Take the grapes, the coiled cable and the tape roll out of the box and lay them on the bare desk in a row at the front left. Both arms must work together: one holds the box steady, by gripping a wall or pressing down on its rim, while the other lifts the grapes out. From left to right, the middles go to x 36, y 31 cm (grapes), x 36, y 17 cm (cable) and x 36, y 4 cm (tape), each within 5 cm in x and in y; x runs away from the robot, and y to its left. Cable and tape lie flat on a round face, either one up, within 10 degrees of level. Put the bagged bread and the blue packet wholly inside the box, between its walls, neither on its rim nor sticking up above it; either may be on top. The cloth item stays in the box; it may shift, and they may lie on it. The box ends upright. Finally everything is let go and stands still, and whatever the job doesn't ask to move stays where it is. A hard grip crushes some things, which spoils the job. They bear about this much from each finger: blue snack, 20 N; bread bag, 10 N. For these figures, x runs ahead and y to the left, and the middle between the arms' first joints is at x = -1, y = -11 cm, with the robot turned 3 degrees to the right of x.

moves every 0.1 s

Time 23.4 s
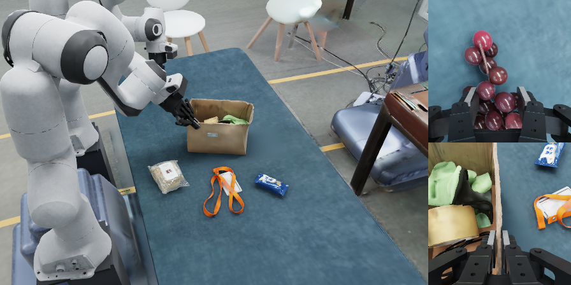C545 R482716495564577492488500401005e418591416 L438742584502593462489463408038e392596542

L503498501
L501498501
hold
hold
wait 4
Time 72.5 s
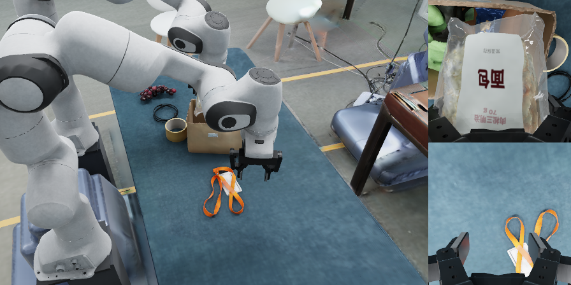C545 R523694416500600500400500509059e414587397 L492698514491596526400491499080e389589513

L506499505501501500500
L506499506501502501500
L507500505
L505500502
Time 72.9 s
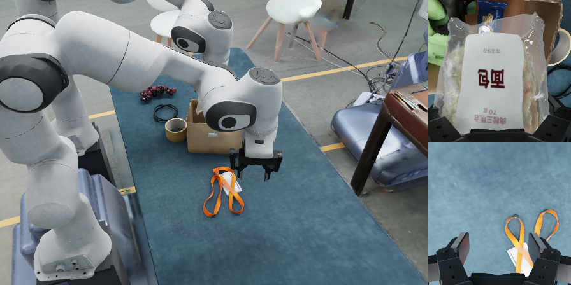C545 R523694416500600500400500509059e414587397 L494698517490596527401490500080e390590514

L502499500
L501499498
L501499498
L501499498
L501499498
L501499499
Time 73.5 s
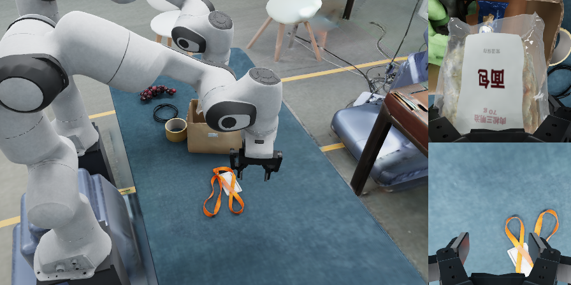C545 R523694416500600500400500509059e414587397 L494698517490596527401490501080e391590514

hold
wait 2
L500510499
L500520499
L500531499
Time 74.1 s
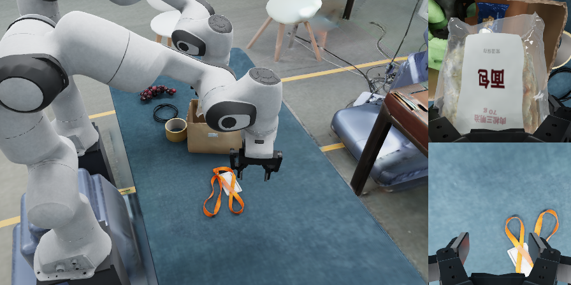C545 R523694416500600500400500509059e414587397 L494702516490596527401490501080e392591515

L501534499
L500531500
L500530501
L500530501
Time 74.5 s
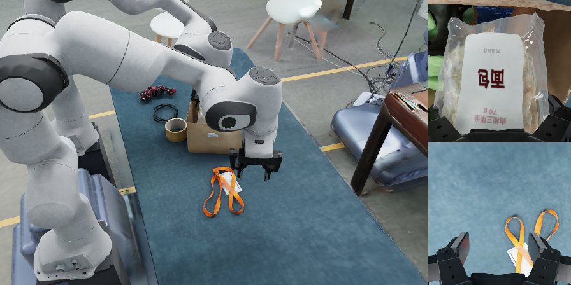C545 R523694416500600500400500509059e414587397 L494715516490596527401490501080e398593516

L501530500
L501518500
L500515501
L499514501
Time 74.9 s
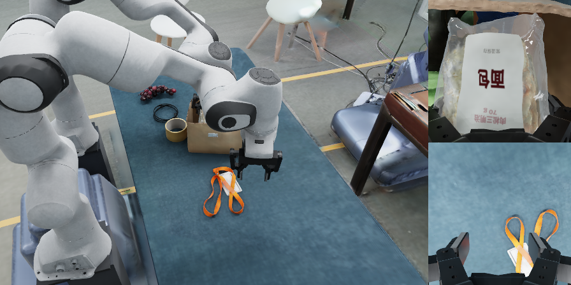C545 R523694416500600500400500509059e414587397 L493723516490596527401490501080e403595518

L499518500
L500517500
L501511502
L501509502
